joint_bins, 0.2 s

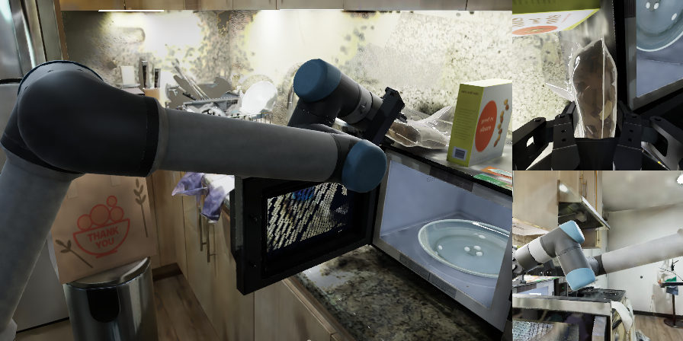R joints -170 -61 75 -167 -80 97, 805 324 335, 83 32 -46, -49 3 -87, 42. Camera 262 -442 580, 27 89 -36, 96 -29 0

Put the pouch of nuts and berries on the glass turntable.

128 127 129 128 128 128 6
